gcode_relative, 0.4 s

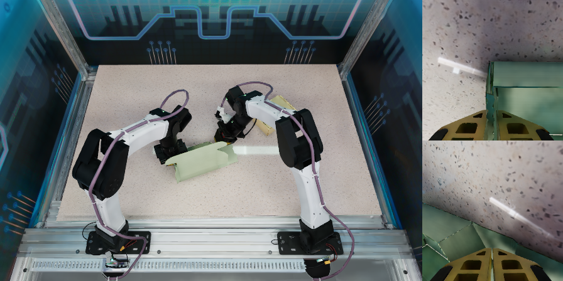R 355 -18 23, -21 53 -82, 27 -77 -57, 0. L 271 144 39, -5 0 -100, 35 -93 -1, 7. Camera -167 7 946, 50 0 -86, 0 -100 0

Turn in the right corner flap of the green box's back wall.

T1 G91 G1 X-13.0 Y8.1 Z-0.6 A-0.7 B0.3 C0.0 S0.0
T2 G91 G1 X0.0 Y0.0 Z0.0 A0.0 B0.0 C0.0 S5.1
